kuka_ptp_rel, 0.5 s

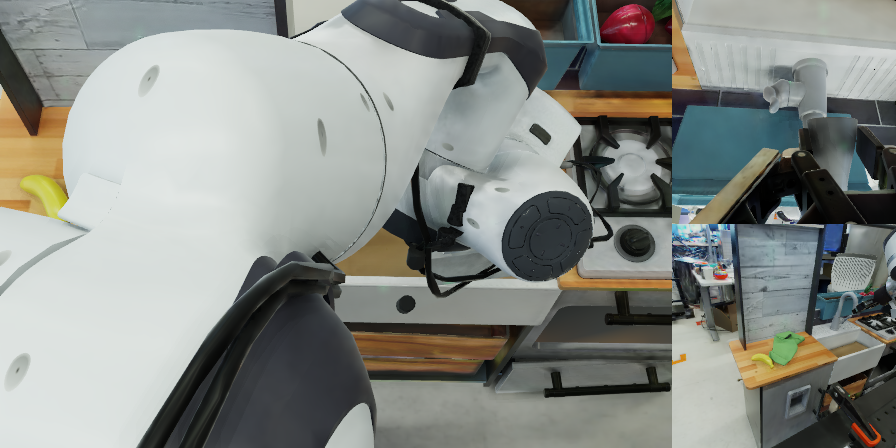R joints -16 56 -13 -91 104 151 -122, 681 -318 147, 66 8 -74, -13 99 -2, 36. Camera 230 -196 922, 41 0 -91, 0 -100 0

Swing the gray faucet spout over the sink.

PTP_REL {A1 0.09, A2 0.11, A3 -0.25, A4 0.28, A5 -0.11, A6 -0.04, A7 -1.01}
GRIP(0.7)
